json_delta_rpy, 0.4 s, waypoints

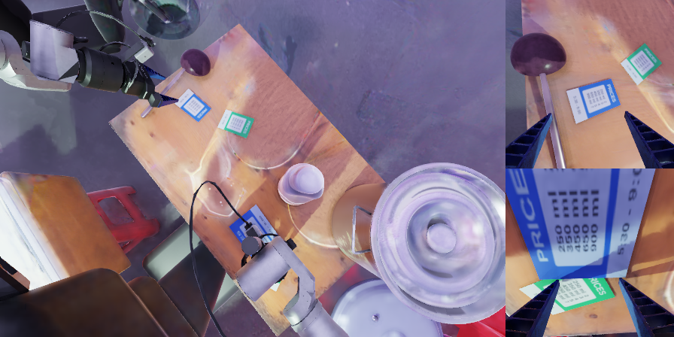R 240 -117 15, -1 -16 -99, 100 -5 0, 81. L 335 498 109, 59 -24 -77, -16 -97 17, 97. Camera 306 74 761, 9 9 -99, 75 -66 1

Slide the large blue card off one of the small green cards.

{"right": {"position": {"x": 0.7, "y": 7.1, "z": -0.2}, "rotation": {"roll": 0.0, "pitch": 0.0, "yaw": 0.3}}, "left": {"position": {"x": -0.5, "y": -0.4, "z": 0.0}, "grip": 0.95}}
